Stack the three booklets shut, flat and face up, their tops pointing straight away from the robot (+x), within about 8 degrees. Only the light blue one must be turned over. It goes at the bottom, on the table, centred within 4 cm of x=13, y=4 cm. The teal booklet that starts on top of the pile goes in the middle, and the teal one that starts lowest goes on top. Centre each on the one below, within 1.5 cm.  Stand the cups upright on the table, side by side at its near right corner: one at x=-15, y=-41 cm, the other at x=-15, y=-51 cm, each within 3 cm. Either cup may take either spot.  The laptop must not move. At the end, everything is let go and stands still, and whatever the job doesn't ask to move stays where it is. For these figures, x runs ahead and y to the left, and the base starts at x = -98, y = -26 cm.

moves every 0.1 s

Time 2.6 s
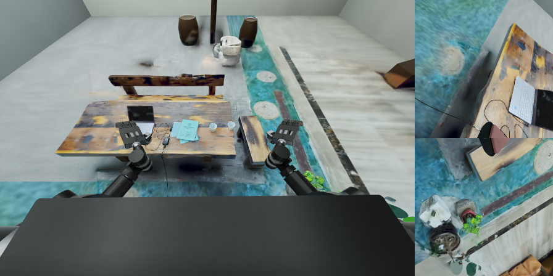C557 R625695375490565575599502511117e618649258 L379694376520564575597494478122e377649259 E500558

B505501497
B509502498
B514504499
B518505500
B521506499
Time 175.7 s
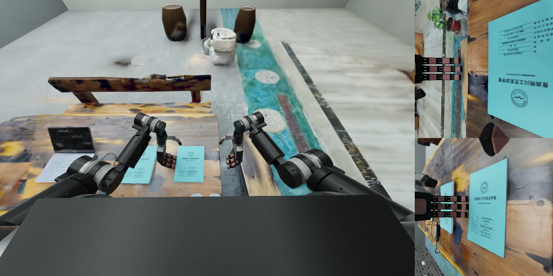C557 R522705364476561575480572434117e578624292 L450705364523559578489422562117e400631292 E500558

L514499500500500499500
L513499500
L514499501500500498500
L514499501
L514500500
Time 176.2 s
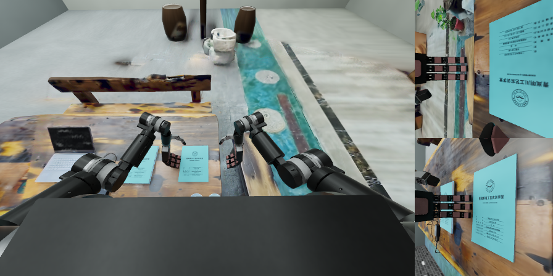C557 R522705364476561575480572434117e578624292 L458704364524558578487423562117e405630293 E500558

L514499500500500499500
L514499501
L514500501500500498500
L514499500
L513499500
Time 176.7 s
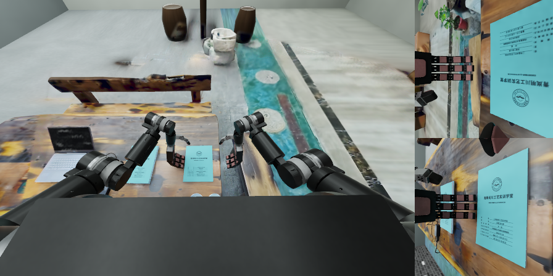C557 R522705364476561575480572434117e578624292 L465704364526558578485423562117e410627294 E500558

L514499501500501499500
L514499501
L514499500500500498500
L514499500
L514500500
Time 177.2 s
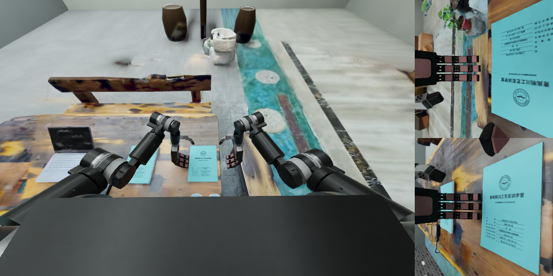C557 R522705364476561575480572434117e578624292 L473704364527557578484423562117e414624295 E500558

L514499501500500499500
L507499501
L507499500
L510500500500500499500
L511500501
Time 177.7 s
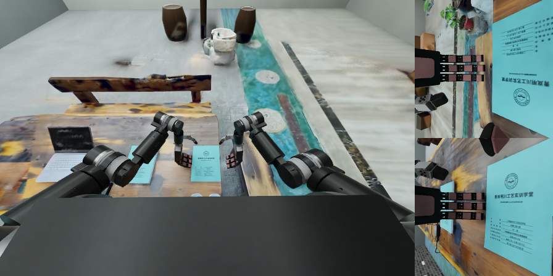C557 R522705364476561575480572434117e578624292 L478704365528557578483424562117e418622296 E500558

L510499500
L508499500500500499500
L507500501
L507500500
Re505502502 L507499500
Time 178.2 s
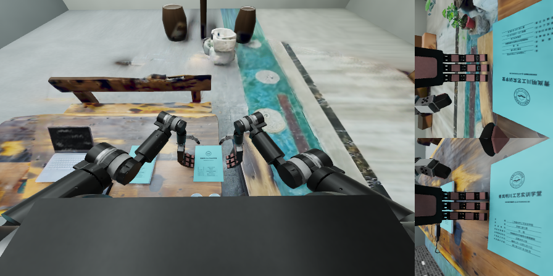C556 R522704364476561575479572434117e578624292 L482704365529556578482424562117e421619297 E500558

Re505502502 L506499500500500499500e499498504
L505499500e498499503
L503500501
L504500501
L504500501
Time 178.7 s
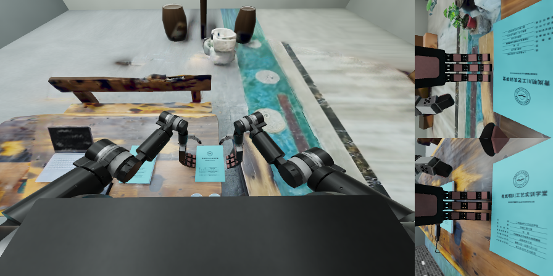C556 R522705364476561575480572434117e579624293 L484703365529556578481424562117e421617298 E500558

L503500500
L503500500
L503500500500500499500
L503499500
L500501500
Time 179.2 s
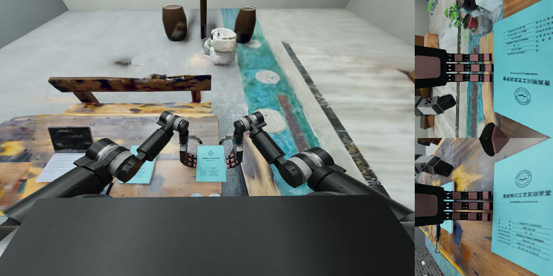C556 R522705364476561575480572434117e579624293 L486703365529556578481424562117e422617298 E500558

hold
L498501500
hold
L499502500
L500503500
L500503500
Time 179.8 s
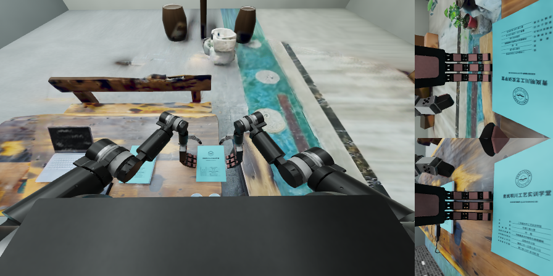C556 R522705364476561575480572434117e579624293 L485704365529556578481424562117e422617298 E500558

L500502500
L500502500
hold
hold
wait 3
R494500501
